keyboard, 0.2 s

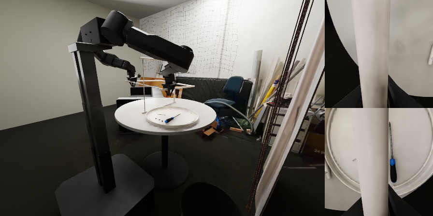R 55 210 982, 5 99 9, 74 3 -68, 20. L -302 181 1290, 3 100 8, 74 3 -67, 24. Camera 409, 0 31 95, 100 0 0

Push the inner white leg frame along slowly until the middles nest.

R> r8 k1 x1 L> a4 f13 k1
